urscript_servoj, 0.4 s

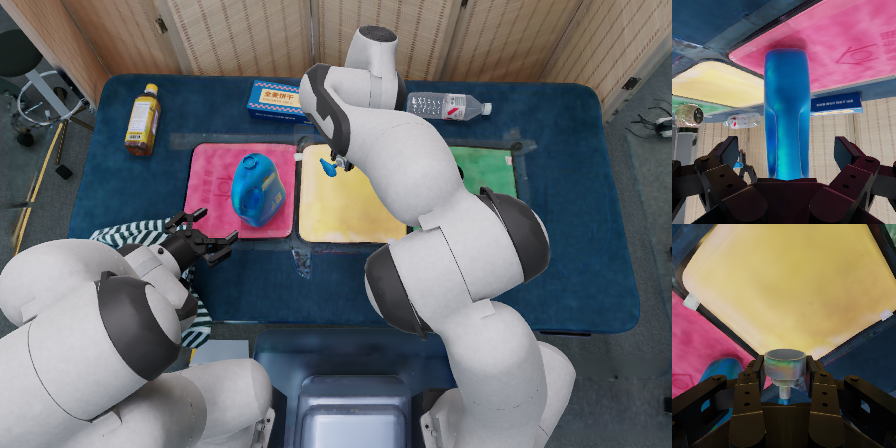R joints 54 27 -37 -103 32 113 -1, 546 26 175, -20 18 -96, -65 -76 0, 33. L joints 16 -10 16 -168 -103 124 -66, 389 295 148, 75 -51 -42, 57 82 2, 85. Camera -38 15 1141, 40 2 -92, 3 -100 -1
servoj([0.9474, 0.4695, -0.6384, -1.7943, 0.5595, 1.9707, -0.0127]) # right
rq_move(156) # right
servoj([0.2713, -0.1729, 0.2828, -2.9392, -1.7896, 2.1687, -1.1480]) # left
rq_move(1) # left

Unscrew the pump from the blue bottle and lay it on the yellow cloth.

servoj([1.1685, 0.5078, -0.7025, -2.0705, 0.3689, 2.4785, 0.1791]) # right
rq_move(255) # right
servoj([0.2801, -0.1993, 0.2845, -2.9464, -1.7681, 2.1818, -1.1975]) # left
